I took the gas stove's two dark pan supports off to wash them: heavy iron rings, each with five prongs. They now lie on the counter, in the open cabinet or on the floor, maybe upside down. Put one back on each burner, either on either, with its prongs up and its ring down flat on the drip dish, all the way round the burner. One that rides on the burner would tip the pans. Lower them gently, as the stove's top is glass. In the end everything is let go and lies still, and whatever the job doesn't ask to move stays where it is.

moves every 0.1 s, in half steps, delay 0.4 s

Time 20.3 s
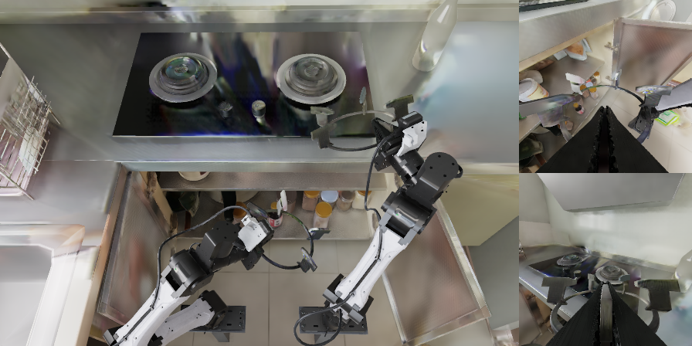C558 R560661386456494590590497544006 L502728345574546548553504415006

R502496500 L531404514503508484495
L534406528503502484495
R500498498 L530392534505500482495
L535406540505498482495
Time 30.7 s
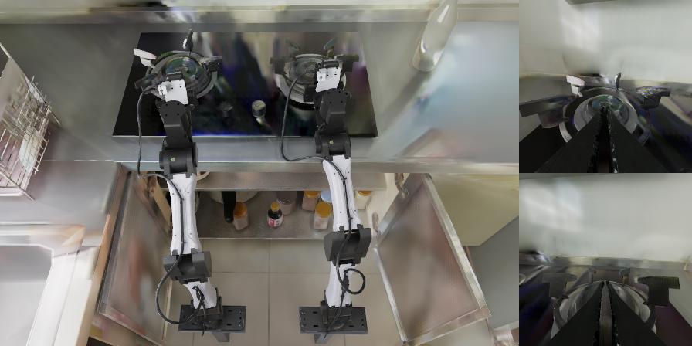C558 R537684454491488599600501509006 L441682439485495599599501516006

R492624497454494495495 L503444488524502502495
R492622497454494495495 L503444488524502502495
R492622495456494495495 L503446488524502502495
R492622497454494495495 L503444488524500504495
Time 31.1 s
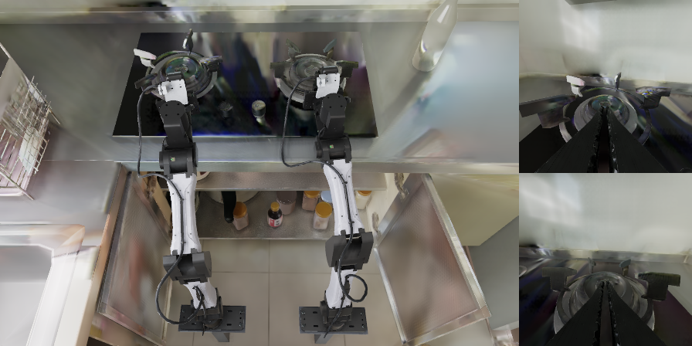C558 R537689452491494599600501509006 L441682439485495599599501516006

R492622499454494495495 L503444488524500504495
R492620501454494495495 L503446488524500504495
R492620501454494495495 L503446488524500502495
R492620501456494495495 L503446488524500502495
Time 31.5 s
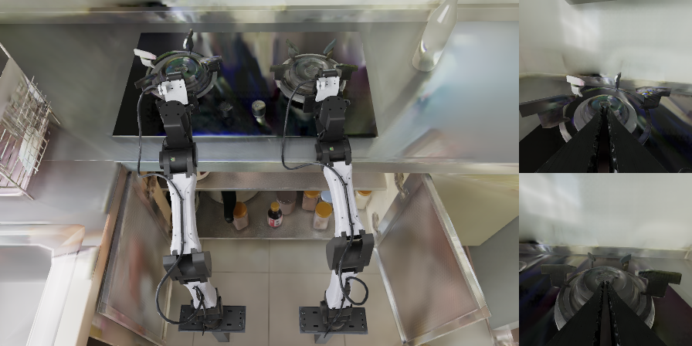C558 R537692451491497599600501509006 L441682439485495599599501515006

R492620501456494495495 L501446488524500502495
R492618501456494495495 L501446488524500504495
R492612503456494495495 L501446490524500504495
R492612503458496495495 L501448490524500502495
